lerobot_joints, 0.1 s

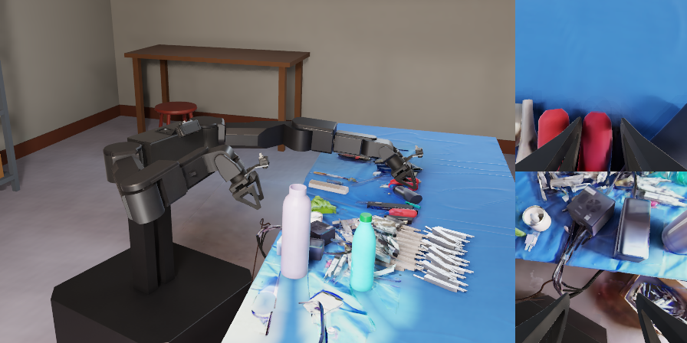R joints -93 35 80 -124 -84 -61 69, 551 -80 133, 54 28 -79, 46 -89 0, 67. L joints 88 -40 -97 21 98 2 -44, 795 574 31, 62 23 -75, 35 -94 1, 40. Torso joints 260. Base. Camera 1445 -1366 798, -54 77 -34, 82 57 0
{"right_j1.pos": -93.2, "right_j2.pos": 35.5, "right_j3.pos": 79.9, "right_j4.pos": -124.0, "right_j5.pos": -84.0, "right_j6.pos": -60.9, "right_j7.pos": 69.3, "right_grip.pos": 67, "left_j1.pos": 87.6, "left_j2.pos": -39.7, "left_j3.pos": -96.6, "left_j4.pos": 20.8, "left_j5.pos": 97.7, "left_j6.pos": 1.7, "left_j7.pos": -44.2, "left_grip.pos": 40, "t1.pos": 260.0, "forward.pos": 0.0, "left.pos": 0.0, "turn_left.pos": 0.0}

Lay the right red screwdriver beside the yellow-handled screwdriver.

{"right_j1.pos": -93.2, "right_j2.pos": 35.5, "right_j3.pos": 79.9, "right_j4.pos": -124.0, "right_j5.pos": -84.0, "right_j6.pos": -60.9, "right_j7.pos": 69.3, "right_grip.pos": 68, "left_j1.pos": 87.3, "left_j2.pos": -39.5, "left_j3.pos": -96.7, "left_j4.pos": 20.2, "left_j5.pos": 97.7, "left_j6.pos": 1.3, "left_j7.pos": -44.6, "left_grip.pos": 41, "t1.pos": 260.0, "forward.pos": 0.0, "left.pos": 0.0, "turn_left.pos": 0.0}
